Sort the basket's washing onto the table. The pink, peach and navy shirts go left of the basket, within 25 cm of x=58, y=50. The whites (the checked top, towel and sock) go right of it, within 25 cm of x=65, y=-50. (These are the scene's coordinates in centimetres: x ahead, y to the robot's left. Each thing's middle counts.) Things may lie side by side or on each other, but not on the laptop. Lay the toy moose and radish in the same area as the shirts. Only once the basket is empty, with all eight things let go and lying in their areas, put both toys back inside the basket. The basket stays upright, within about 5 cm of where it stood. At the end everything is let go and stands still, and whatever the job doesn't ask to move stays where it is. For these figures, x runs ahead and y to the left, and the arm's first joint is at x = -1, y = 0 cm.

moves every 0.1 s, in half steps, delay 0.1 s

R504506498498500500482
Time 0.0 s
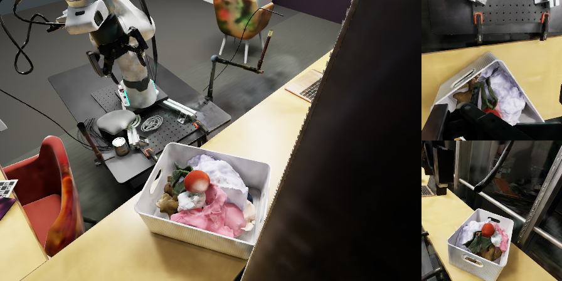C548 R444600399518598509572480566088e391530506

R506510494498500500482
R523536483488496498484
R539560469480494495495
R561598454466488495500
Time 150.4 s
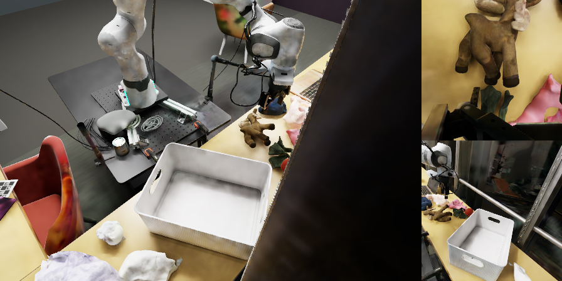C548 R563669444499600499578501562089e464545475

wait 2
R502508500502498500472
R502512500502498500472
R502536500502498500474
R504558498502498498485
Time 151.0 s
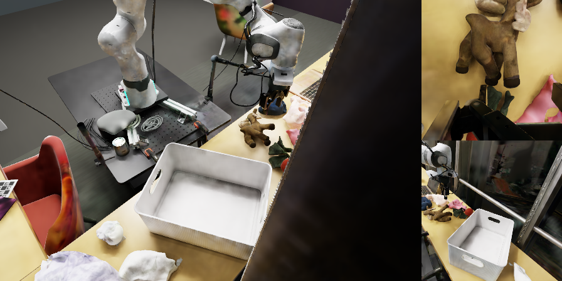C548 R562669444499600500578501562065e464545475

R506586498500496498500
R512606496
R516612496500496496500
R518610497500496496500
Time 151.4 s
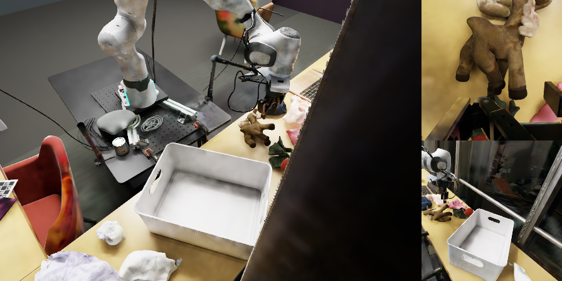C548 R560680444498600499578502562060e467548474

R520592497502496496500
R522578497502496496500
R526560497502496494500
R528550495502496494500
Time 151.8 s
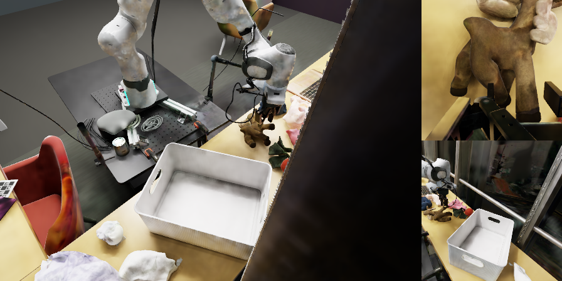C548 R559691444497600499578503562060e472553473

R530538497502496494500
R528530497502496494500
R528524497502496494500
R528518497502496494500
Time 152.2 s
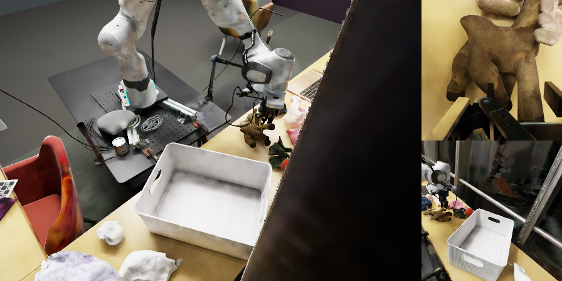C548 R560694444497600499578503562060e474555473

R526516497502496494500
R526516497502496494500
R526516499502496494500
R522516499502496496500
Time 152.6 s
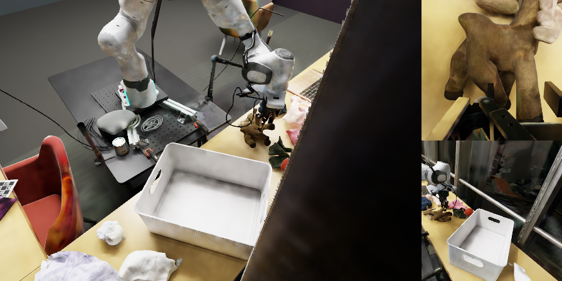C548 R561695444498600499578502563060e474555473

R516514498
R508508498
R504502498
hold
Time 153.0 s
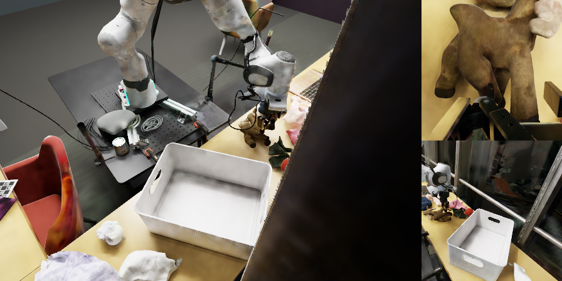C548 R563697443499600499577501564060e476558472

R498494502
R498494504
R496496504
R496496504
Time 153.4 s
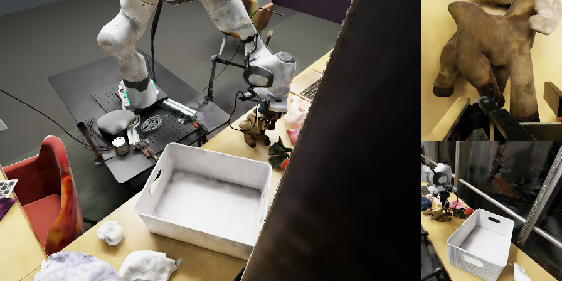C548 R564697443500600500577500564060e476558471

R496496502
R494496502
R494496502
R494496502
R494496502
R494496502
R494496502
R494496502
R494496502
R496498502
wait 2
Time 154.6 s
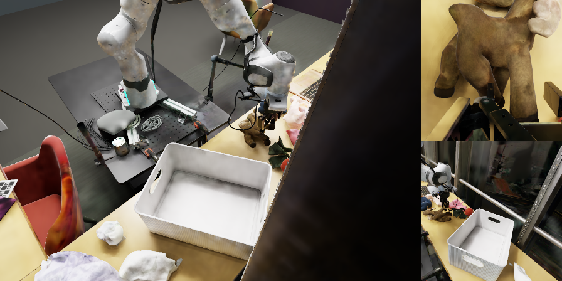C548 R563696444500600500577500564060e476557472

hold
hold
R500500500500500500460
R500500500500500500460
R500500500500500500460
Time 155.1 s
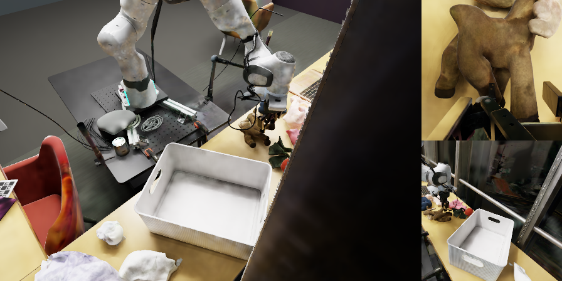C548 R563696444500600500577501564046e475557472

R500500500500500500460
R500500500500500500464
R500502500500500500470
R500504500500500500470
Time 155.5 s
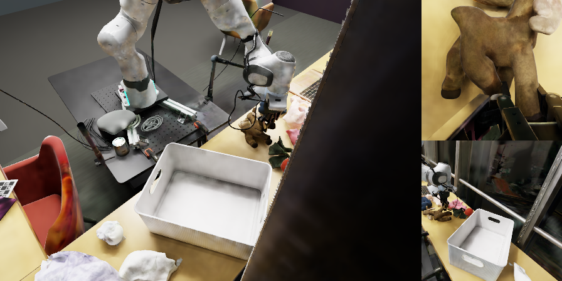C548 R563696444500600500577500564030e475557472

R500502500500500500470
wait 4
R500500500
R500496500
R500476500
R500456500
R500416500
R498380500
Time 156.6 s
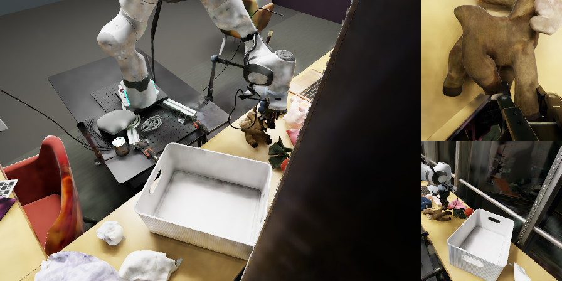C548 R563693444500600500577500564028e473555472

R496350498500500500473
R494334498500500500473
R490330498500500500473
R488332498
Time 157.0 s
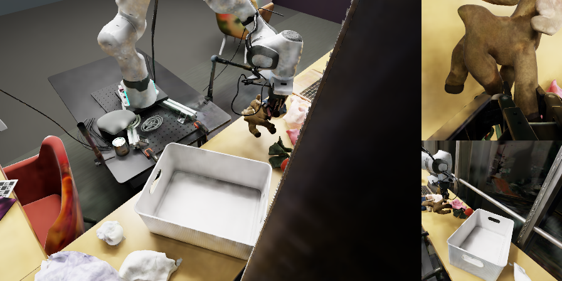C548 R564672444500600501577500564028e466547474

R490348496
R492364494
R496400492
R500434490
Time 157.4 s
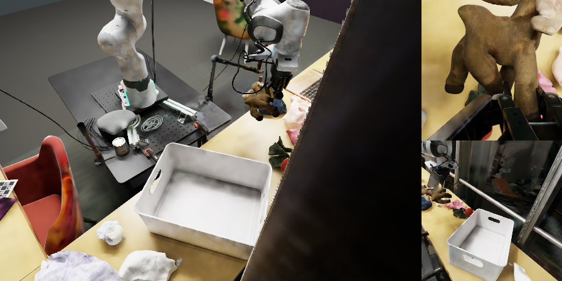C548 R563651445500600502577499564027e457540476

R502466488
R504486488
R506494486
R506494486
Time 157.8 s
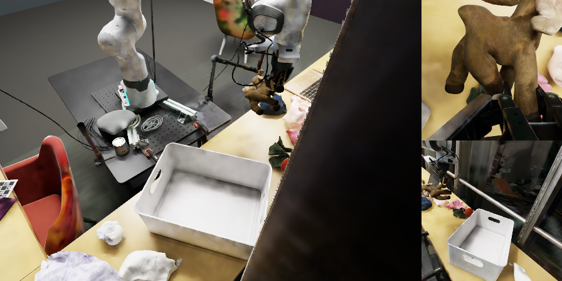C548 R562647445500600502577499564027e455538477

R506494486
R506496488
R506500490
R504502494
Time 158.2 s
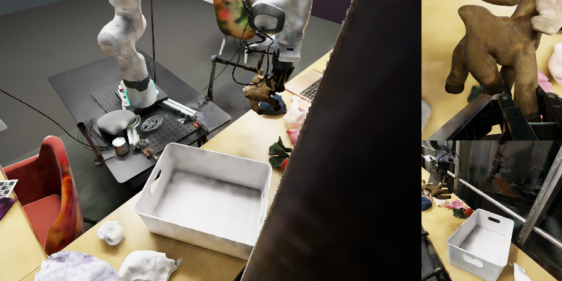C548 R563646444500600501577499564027e455538477

R504504496
R502506498
R502504498
hold
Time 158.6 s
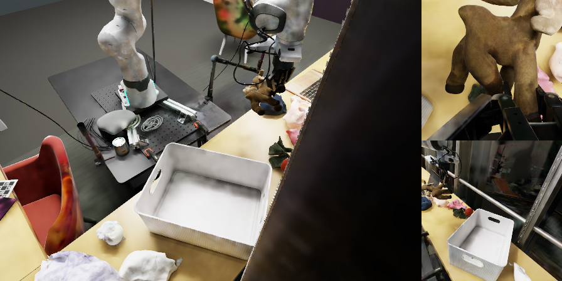C548 R563647444500600500576500565027e456538477

hold
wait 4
R494498496
R490498492
R473494469500496500490
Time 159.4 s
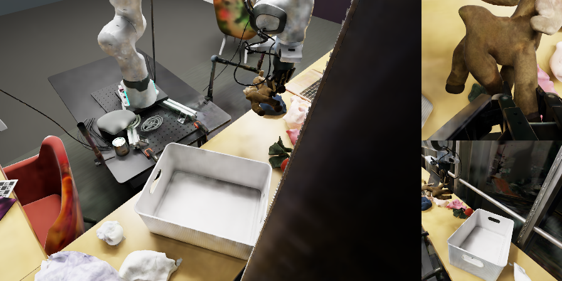C548 R563647443500600500577500564027e456539476

R458492449500492500490
R429488414500482500490
R403482389502472500490
R384478372502466500490
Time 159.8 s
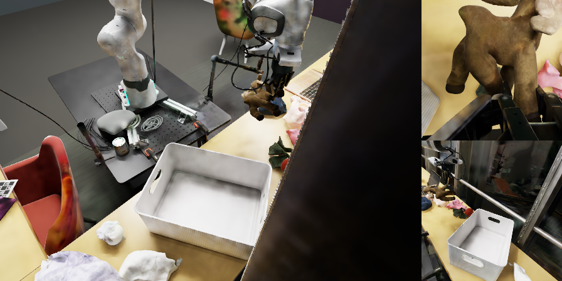C548 R558647432499600499574502568027e454538474

R374474368502462498490
R372472372502460498490
R374474378502458498490
R376480380504458498490
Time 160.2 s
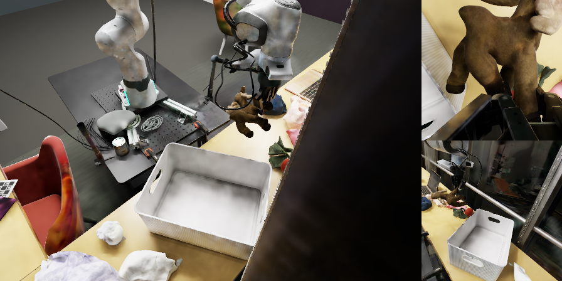C548 R542644409498600499562502579027e448536470

R378484380504458498490
R380490380504458496490
R384492378504458496490
R386494380504460496490
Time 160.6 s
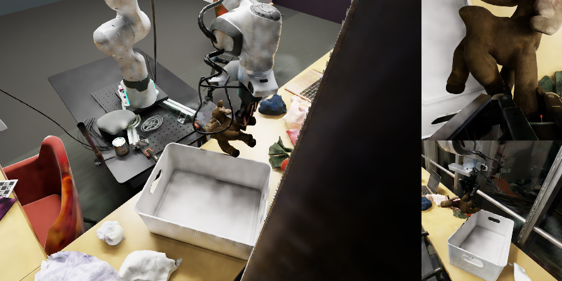C548 R524642387497600498546503589027e443535465

R392496381504460496490
R404504383504466494490
R413514385504470494490
R437550406506478494490
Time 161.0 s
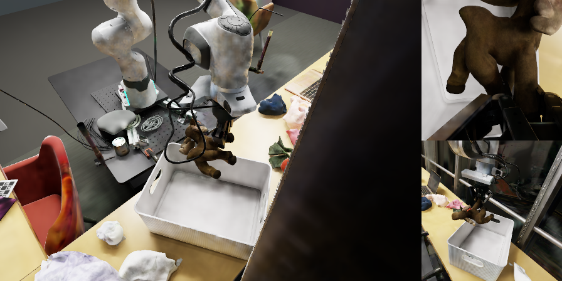C548 R506641369497600498531503595027e440535460

R456582423506484494490
R484626449504490494490
R501656468502492492490
R513676482500494492490
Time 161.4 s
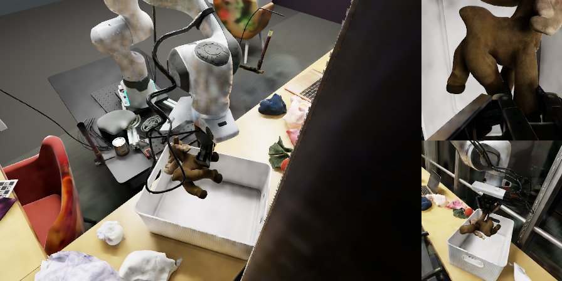C548 R498655360496600500527501596027e444540453

R512684492500496492490
R510672496500496492490
R508656496500498492490
R508620494500498490490
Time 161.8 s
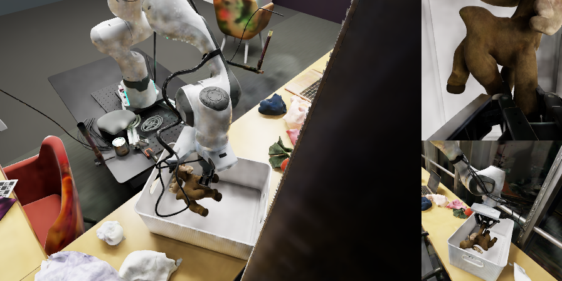C548 R499681359495600500526501597027e451549446

R508592494500498490490
R510560490500498490490
R512538490498498490490
R512522490498498490490
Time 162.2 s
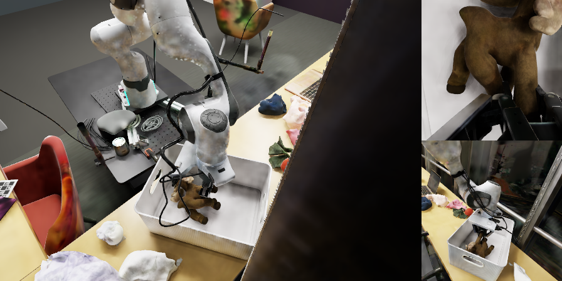C548 R498693360495600500526501597027e455555441

R512514492498498490490
R510512492500498490490
R510512492500498490490
R510512492500498490490
R510512494500498490490
R508510494500498490490
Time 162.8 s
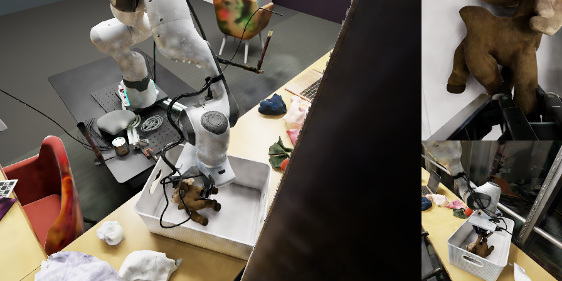C548 R499694359496600500525501597027e455556441

R508512496500498492490
R504510498500500494490
R502510500
R500508502
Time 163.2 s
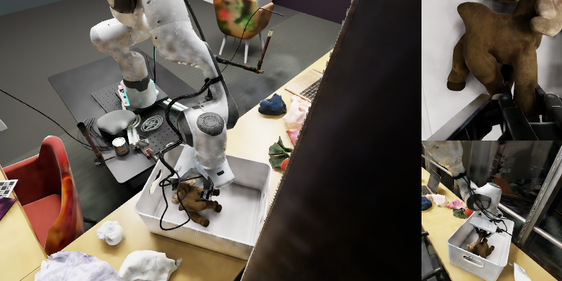C548 R500694358500600500525500597027e454556440

R498506502
R496504502
R496504502
R494504504
R494502504500500502540
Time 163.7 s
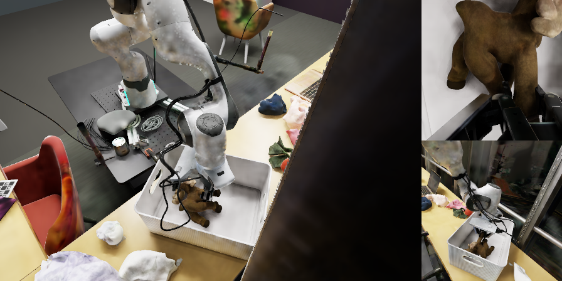C548 R501695358500600500525500597027e454557439

R494500504500500502540
R494498504500500502540
R496492502500500500534
R498478498500500500524
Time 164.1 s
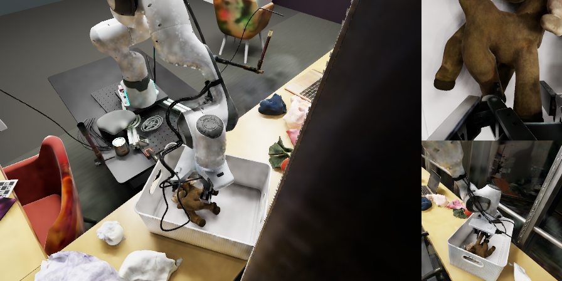C548 R500697359500600501525500597056e455557439

R500468498498500500514
R502438498498500500505
R502410500
R500362502
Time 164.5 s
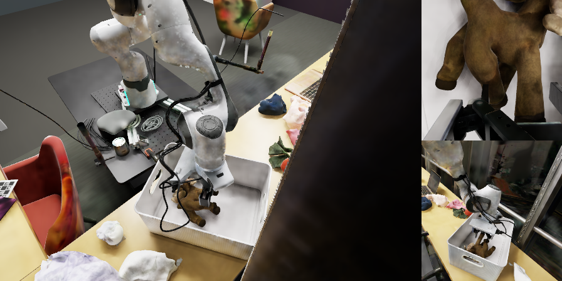C548 R501695358501600499525500597070e454556440

R494324508
R492306516
R491304522
R509340540502508506500
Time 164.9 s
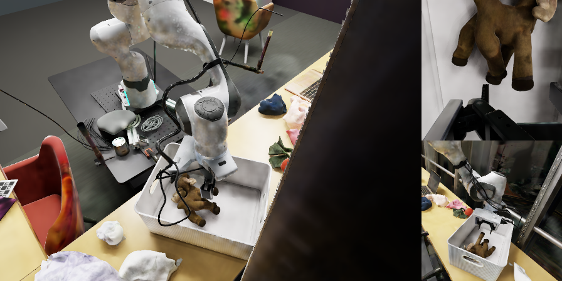C548 R502677356503600500524500597070e450550444

R528376555502516508500
R564422576500528508500
R591454591500538510500
R615472604500546510500
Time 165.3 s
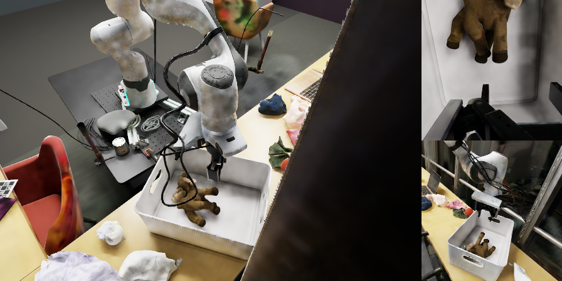C548 R512661364504600501533498594070e448543452

R627478610500552510500
R631486604498554510500
R631492598498556512500
R629508592498558512500
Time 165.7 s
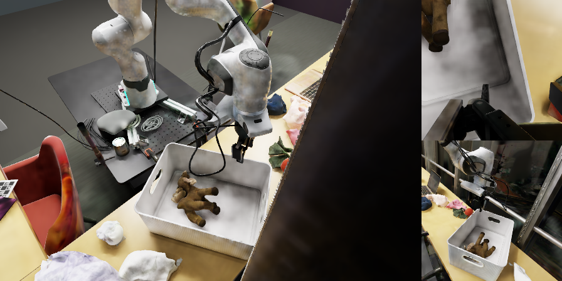C548 R534660382504600502554496584070e455545457

R629520588498558512500
R631532586498556510500
R634540584498556510500
R634542582498552508500
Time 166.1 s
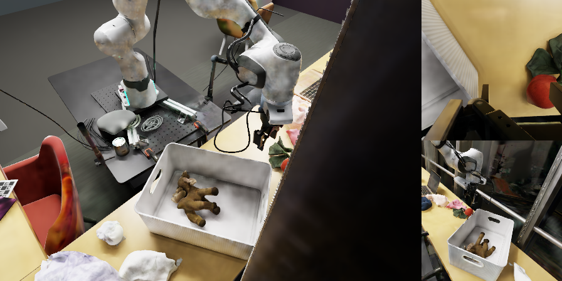C548 R555666397503600502574497568070e465551460

R636542582498548508500
R620532570498538508500
R604524559498528506500
R573508536498520506500
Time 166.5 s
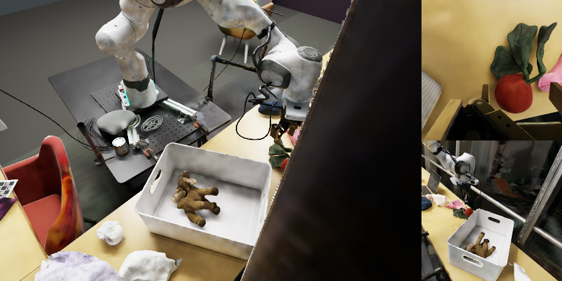C548 R573675409502600501584498554070e475561463

R547496519498514506500
R524484505498512506500
R510476500498510504500
R504474500498508504500
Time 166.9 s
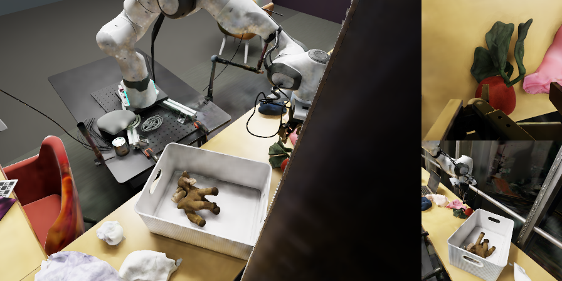C548 R579678411502600501586498551070e479567463

R498474500498508506500
R498474502498508506500
R496476502498508506500
R496478500498506504500
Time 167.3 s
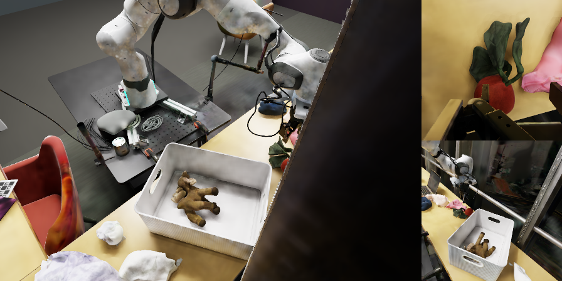C548 R580676412501600501587498550070e480567463

R496484500
R494490500
R494494502
R494498500
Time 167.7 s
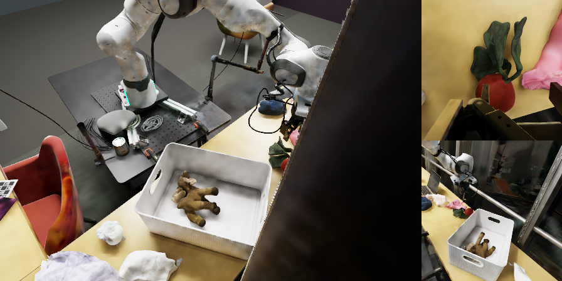C548 R580675412500600501588499548070e480567464

R494498500
R494498500
R494498500
R494498500
R496498500
R496498502
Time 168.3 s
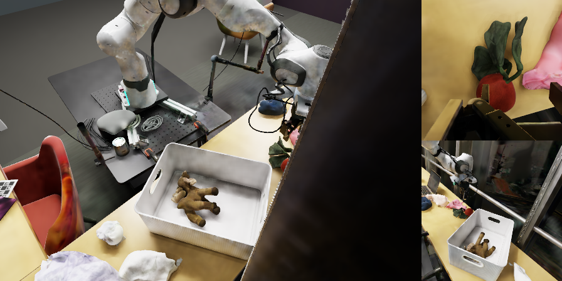C548 R580675411500600500588500548070e480567464

R496498502
R496500502
hold
hold
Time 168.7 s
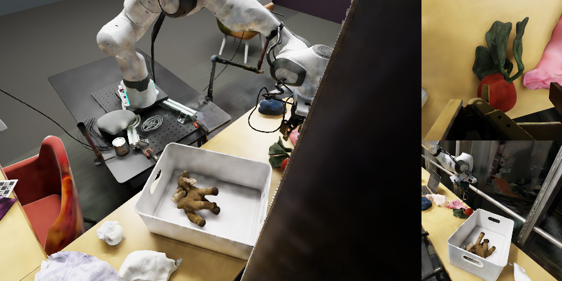C548 R579674411500600500588500548070e480567464

hold
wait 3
R502506500
R502510500
R504534500
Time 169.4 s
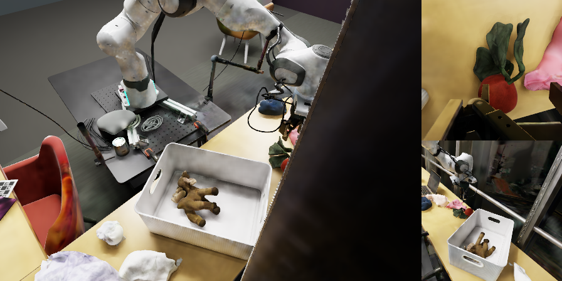C548 R579675412499600500588501548070e480567464

R504556498
R508582494
R510604490498498498500
R514612488
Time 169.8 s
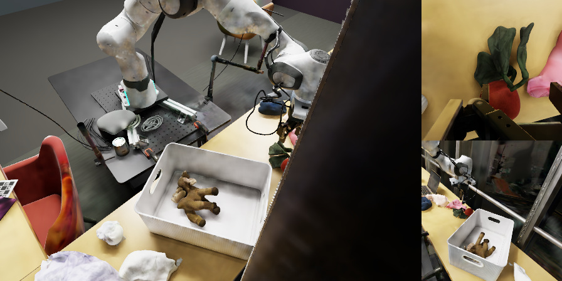C548 R577682413498600500588501548070e481569464

R516610488
R518594487
R520576485
R524558485
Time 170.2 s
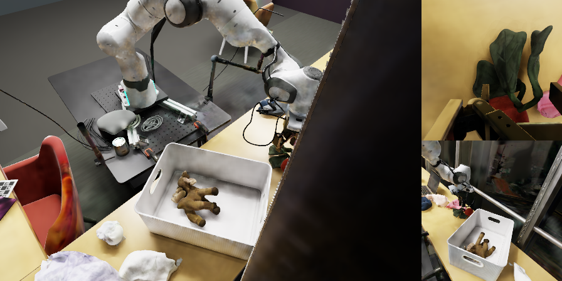C548 R576695413497600500587503549070e483575463

R526548485500498494500
R526538485502498494500
R526532485502498494500
R524524485
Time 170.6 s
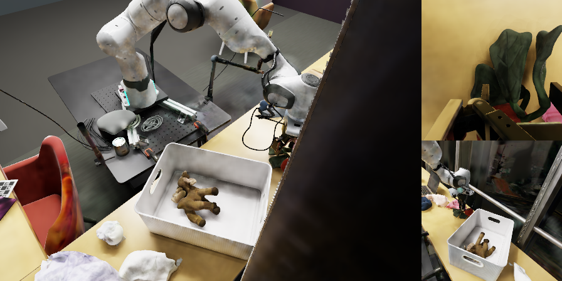C548 R576700413497600500587503549070e484578462

R524520485
R522518487
R522516489
R522516489
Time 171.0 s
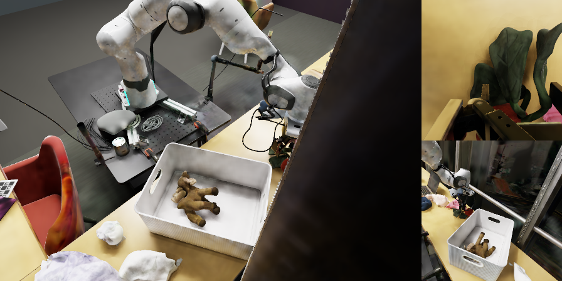C548 R577700412497600500587502549070e485579462

R520516489
R516512490
R512506496
R508500500
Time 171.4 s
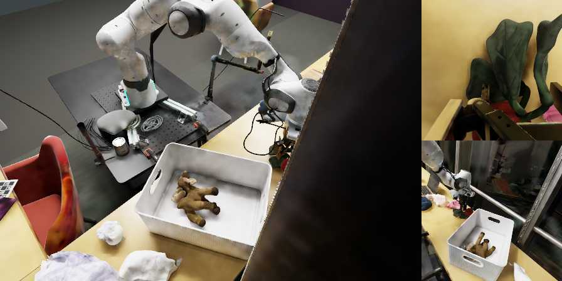C548 R579703410499600500587501549070e485581461

R504496504
R502494504
R498496504
R496496504
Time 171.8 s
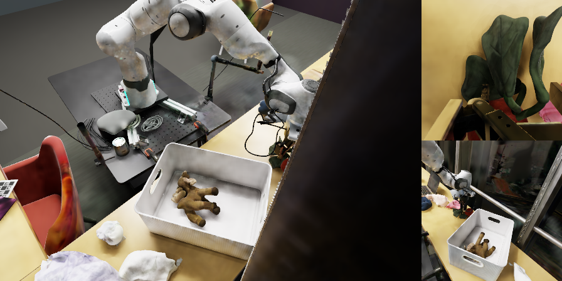C548 R580702411500600500587500550070e486582461

R494498504
R494498504
R494498504
R494498504
R494498504
R494498504
R494498504
R494498502
R496496502
R496496502
R496496502
R496496502
R496496500
R498496498
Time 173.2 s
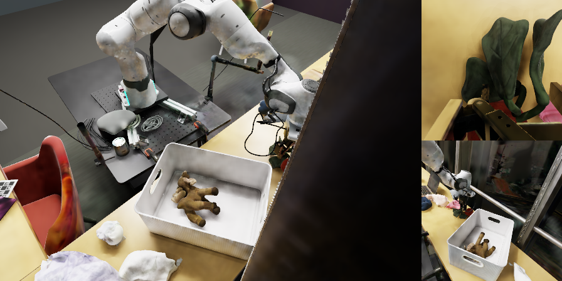C548 R579702411500600501587500550070e485582461

hold
hold
R498500498500502500460
R498500498500502500460
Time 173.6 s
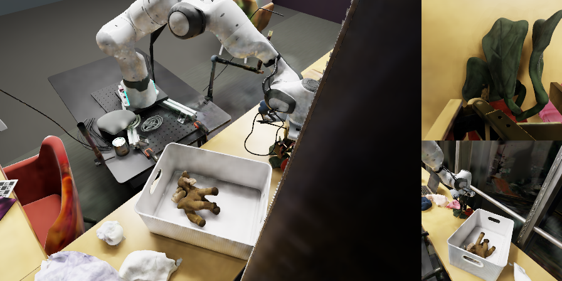C548 R579702411500600501587500550068e485582461

R500500500500502500460
R500500500498500500460
R502502500500500500460
R500502500500500500460
